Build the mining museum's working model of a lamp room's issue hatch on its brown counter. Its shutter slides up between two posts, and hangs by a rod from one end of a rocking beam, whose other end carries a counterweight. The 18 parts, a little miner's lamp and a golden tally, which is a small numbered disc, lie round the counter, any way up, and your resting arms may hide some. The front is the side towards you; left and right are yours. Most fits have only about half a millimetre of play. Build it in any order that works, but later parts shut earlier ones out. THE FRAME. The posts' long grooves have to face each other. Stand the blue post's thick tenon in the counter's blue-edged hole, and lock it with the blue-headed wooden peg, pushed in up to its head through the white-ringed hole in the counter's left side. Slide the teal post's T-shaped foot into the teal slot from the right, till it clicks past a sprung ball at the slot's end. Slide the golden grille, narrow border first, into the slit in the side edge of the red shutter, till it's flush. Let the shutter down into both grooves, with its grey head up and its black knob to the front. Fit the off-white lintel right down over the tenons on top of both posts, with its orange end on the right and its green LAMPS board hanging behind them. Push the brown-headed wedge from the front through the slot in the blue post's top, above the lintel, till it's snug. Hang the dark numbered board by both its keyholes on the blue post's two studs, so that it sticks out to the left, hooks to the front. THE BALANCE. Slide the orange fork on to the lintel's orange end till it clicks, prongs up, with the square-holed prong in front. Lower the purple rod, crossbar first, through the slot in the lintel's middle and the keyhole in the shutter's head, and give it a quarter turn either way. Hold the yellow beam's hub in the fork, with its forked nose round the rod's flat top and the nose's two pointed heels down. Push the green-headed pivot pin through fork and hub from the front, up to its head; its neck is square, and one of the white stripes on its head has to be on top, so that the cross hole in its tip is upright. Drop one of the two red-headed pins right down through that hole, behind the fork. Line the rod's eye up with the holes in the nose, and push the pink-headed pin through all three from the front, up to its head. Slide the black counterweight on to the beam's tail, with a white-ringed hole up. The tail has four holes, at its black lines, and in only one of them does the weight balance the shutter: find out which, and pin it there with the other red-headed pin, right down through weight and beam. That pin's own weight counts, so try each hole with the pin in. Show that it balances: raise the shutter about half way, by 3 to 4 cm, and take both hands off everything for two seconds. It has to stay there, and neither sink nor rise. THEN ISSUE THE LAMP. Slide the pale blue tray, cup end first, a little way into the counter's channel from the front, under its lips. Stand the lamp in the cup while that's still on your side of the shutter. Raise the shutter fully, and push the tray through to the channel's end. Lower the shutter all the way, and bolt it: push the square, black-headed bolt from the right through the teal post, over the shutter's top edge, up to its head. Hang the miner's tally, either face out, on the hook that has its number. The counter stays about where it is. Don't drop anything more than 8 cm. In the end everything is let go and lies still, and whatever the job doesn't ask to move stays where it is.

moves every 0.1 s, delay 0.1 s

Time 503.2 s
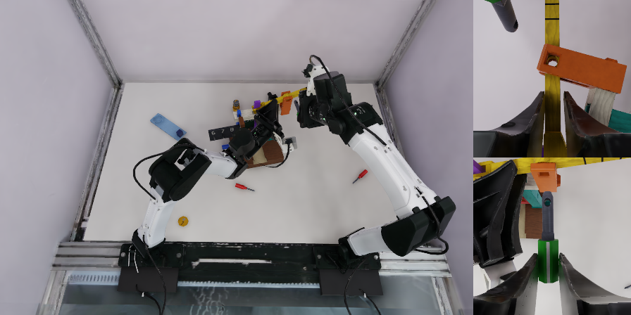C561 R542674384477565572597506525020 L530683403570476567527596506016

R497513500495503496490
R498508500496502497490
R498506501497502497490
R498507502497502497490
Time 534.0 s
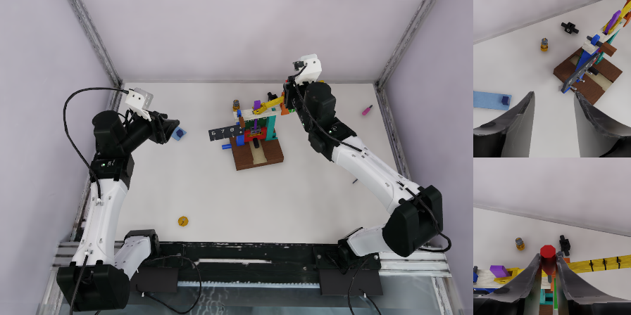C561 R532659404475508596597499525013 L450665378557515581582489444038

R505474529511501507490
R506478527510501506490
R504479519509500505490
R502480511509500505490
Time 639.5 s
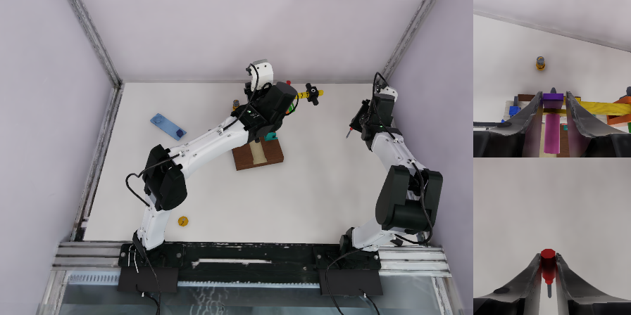C561 R599705407516553583592523468013 L510671405481526595597491522020

R473425522528487494490
R468418521531486493490
R473428517526488494490
R471424514527488494490
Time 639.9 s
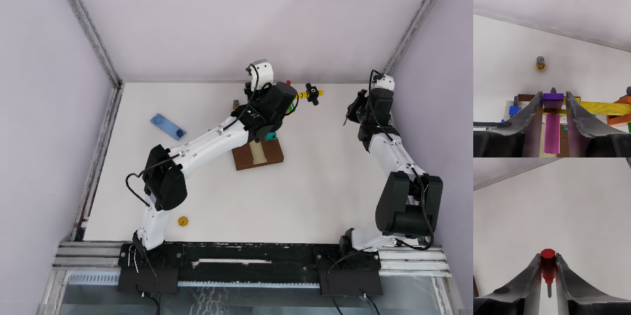C561 R591691412508535593596522483013 L510671405481526595597491522020

R470422510528488494490
R474431508525490495490
R470423506528488495490
R468418502530488495490
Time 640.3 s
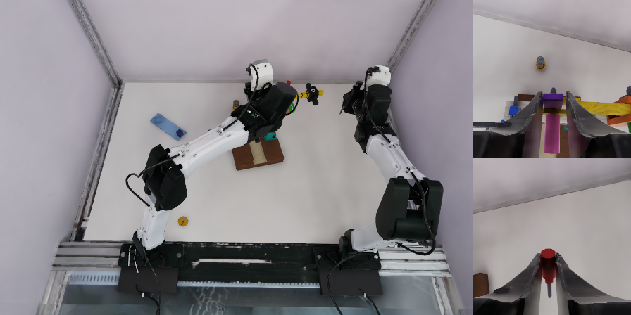C561 R586682415502523597598520493013 L510671405481526595597491522020

R474430500525490496490
R469425497527489495490
R467421493529489494490
R473431493525491495490
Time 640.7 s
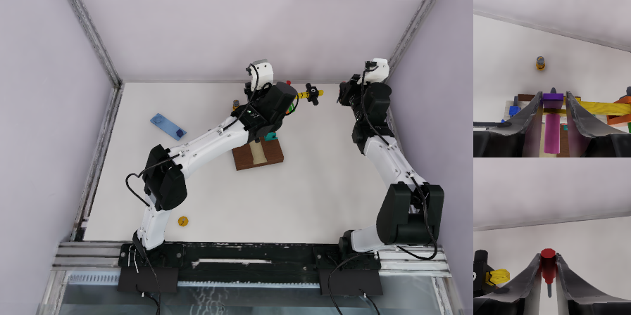C561 R579669416494505600599515505013 L510671405481526595597491522020

R469425489528490495490
R469423485530492496490
R475434486526494497490
R471431483528494498490
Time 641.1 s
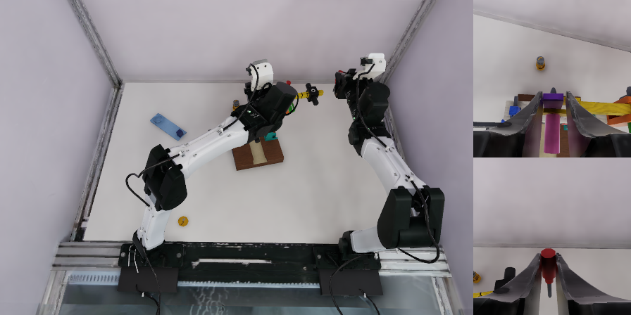C561 R572658415487490599599510514013 L510671405481526595597491522020

R472455487521495499490
R470473490516495499490
R472489493511496500490
R477497496508497500490
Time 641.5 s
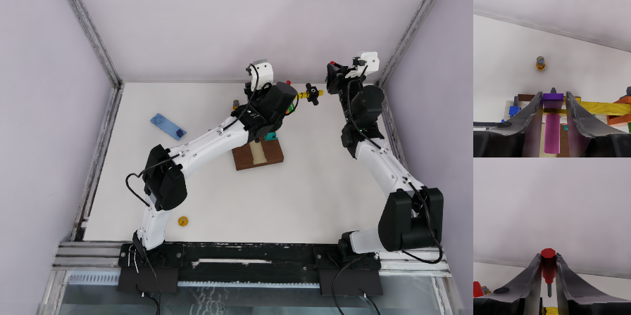C561 R563650413481476595598505521013 L510671405481526595597491522020

R487496499507499501490
R492499499505500501490
R495499498504500501490
R495499498504500501490
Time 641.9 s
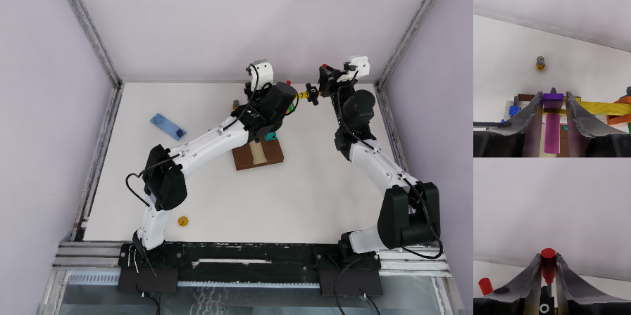C561 R559653414479474594597504523013 L510671405481526595597491522020

R494500498503499500490
R494501498503499500490
R494501498
R493501498503499500490
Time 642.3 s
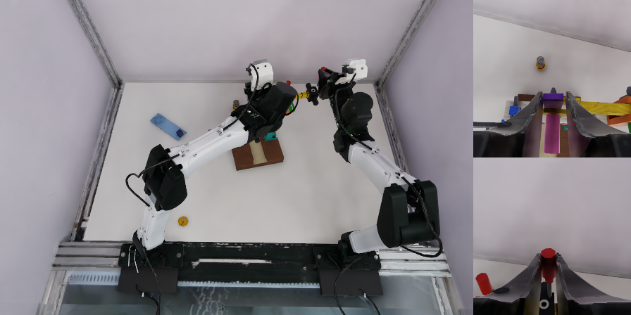C561 R559656414479475595597504522013 L510671405481526595597491522020

R493499498503499501490
R494496498503499501490
R495493497504499501490
R496491497504499501490
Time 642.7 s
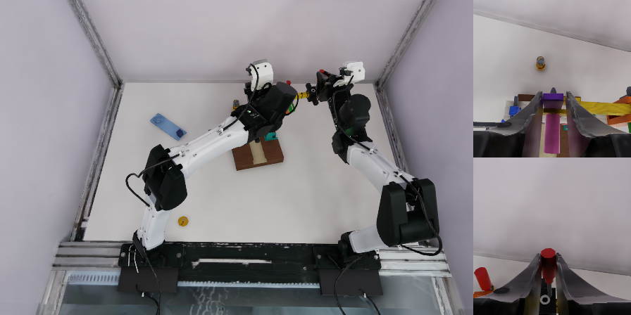C561 R559658414479476595597504523013 L510671405481526595597491522020

R496491497504499501490
R496492498504499501490
R496492498503499501490
R497495498
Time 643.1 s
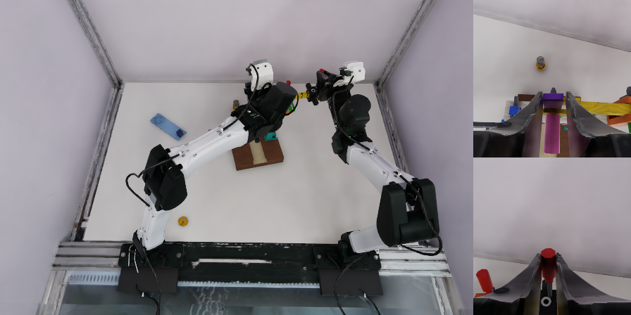C561 R558657414478474594597504523013 L510671405481526595597491522020

R498497499
hold
hold
hold
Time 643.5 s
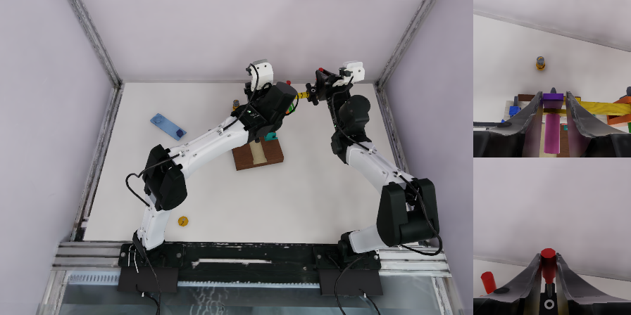C561 R557656413478473594597504524013 L510671405481526595597491522020

hold
R500503500
R499505499
R499508499
R499510499
R499507499
R500504500
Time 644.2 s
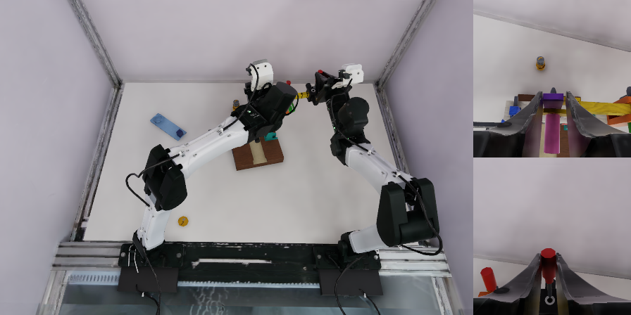C561 R557658413478473594597504524013 L510671405481526595597491522020

R499502501
R500502501
R500503501
R499503501
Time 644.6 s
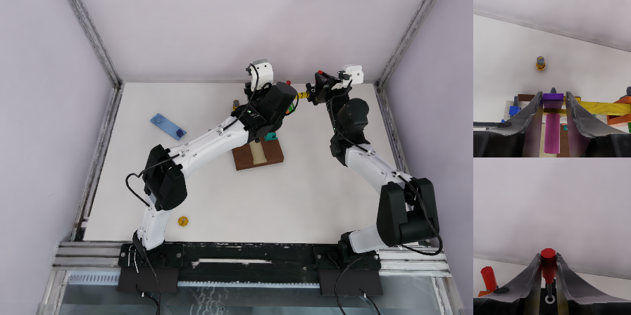C561 R557658413478472594597504524013 L510671405481526595597491522020

R500503501
R500503501
R500502501
hold
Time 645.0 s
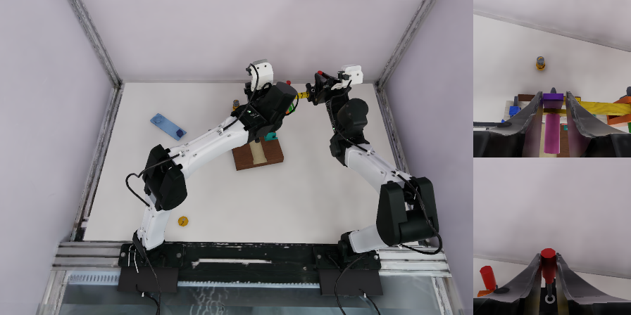C561 R557658413478473594597504524013 L510671405481526595597491522020

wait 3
R501500500501500500490
R502501500
R502502500
R501503500
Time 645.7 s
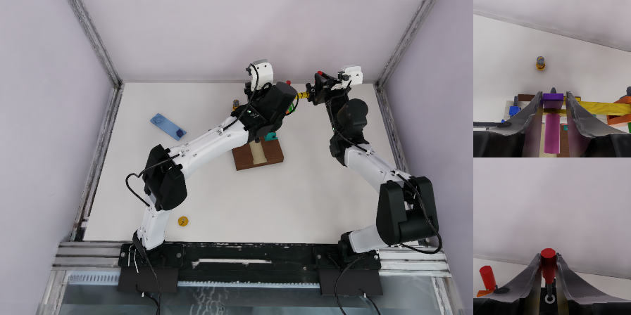C561 R557659413478473594597504524013 L510671405481526595597491522020

R500503500
R500504500
R500503500
R499502500
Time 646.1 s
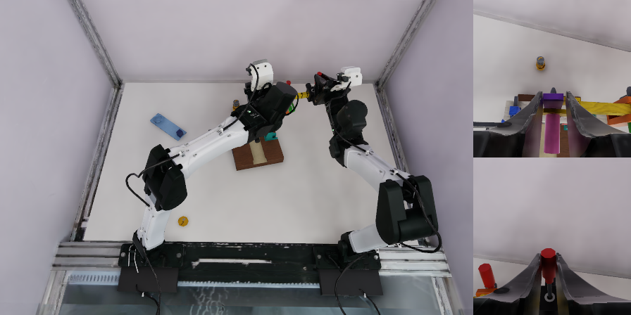C561 R557660413478472594597504524013 L510671405481526595597491522020

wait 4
R500501500
R499502500
R499503500
R500503499501500500490
R500505499
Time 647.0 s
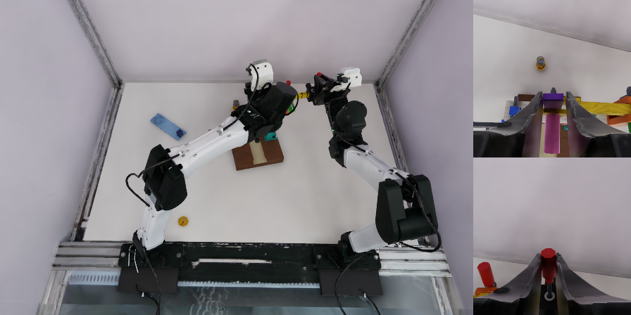C561 R557661413478472594597504524013 L510671405481526595597491522020

R500505499
R498506500
R498506500
R498506499
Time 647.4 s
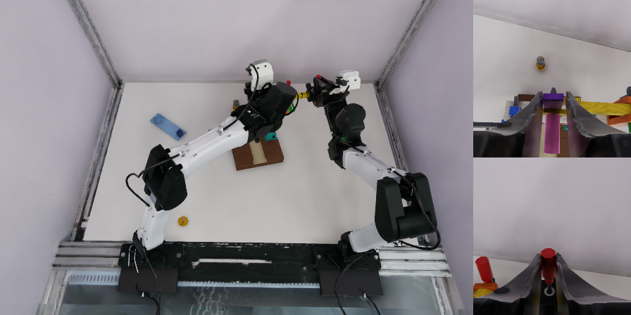C561 R557663413478472593597504524013 L510671405481526595597491522020

R500508500
R500510500
R500511501
R500509500
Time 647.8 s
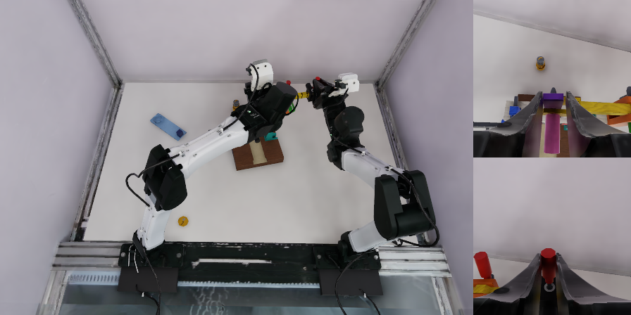C561 R557666413478472593597504524013 L510671405481526595597491522020

R500508500500500500490
R500507500
R500504500
R500502500
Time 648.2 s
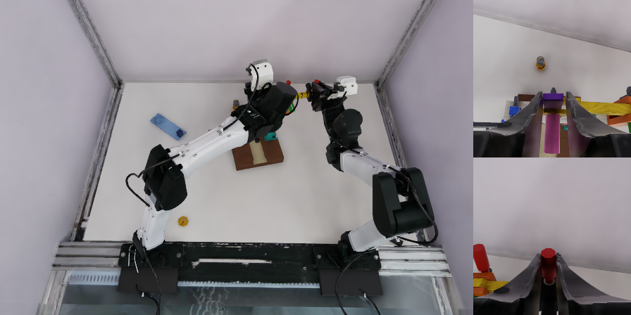C561 R557667413478471593597504524013 L510671405481526595597491522020

R500502500
R500502501
R500502501
R500502501
R500502500
R501502500
R500502500
R500502500
R500502500
R501502500
R500502500
R500502500
R500502500
R500502500
R500502500
R500502500
hold
hold
R500502500
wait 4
R500500500499500500523
R500499500500500500523
R500499500500500500521
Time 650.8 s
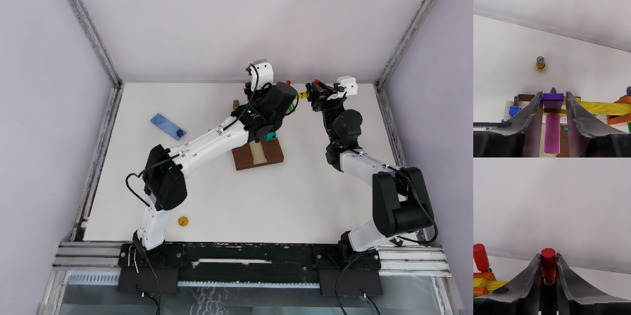C561 R557668413478472593597504524024 L510671405481526595597491522020

R500493500
R500489500504500501500
R500489500504500501500
R500489499504500501500
R500489500504500501500
R500489500504500501500
